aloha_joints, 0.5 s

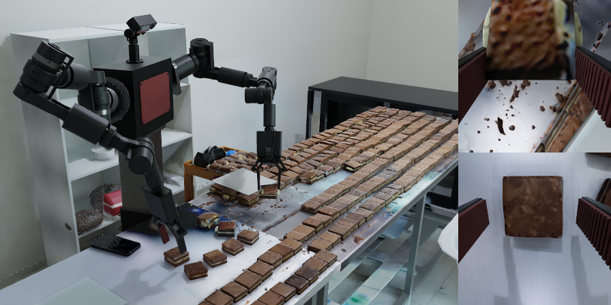R joints 12 -9 -39 -111 106 44 -42, 324 -486 55, 11 24 -96, 91 -42 0, 73. L joints 6 72 -14 -76 -80 60 -6, 497 -31 82, 13 -39 -91, -97 -25 -3, 66. Camera 940 -1674 846, -32 88 -34, 94 34 0
[0.101, 1.257, -0.246, -1.334, -1.398, 1.044, -0.101, 0.78, 0.205, -0.162, -0.677, -1.936, 1.844, 0.770, -0.742, 0.86]

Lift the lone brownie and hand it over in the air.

[0.147, 1.297, -0.345, -1.239, -1.478, 1.047, 0.182, 0.76, 0.205, -0.162, -0.677, -1.936, 1.844, 0.770, -0.742, 0.87]
